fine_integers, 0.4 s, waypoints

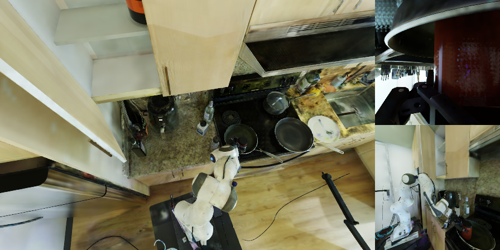R 389 -552 142, 22 -89 -40, 97 25 0, 73. Camera 54 12 1446, 42 -13 -90, -31 -95 0
38888,-55186,14219,12810,16475,-8389,7307

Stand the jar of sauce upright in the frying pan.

41088,-56354,14034,12365,16228,-8516,3286
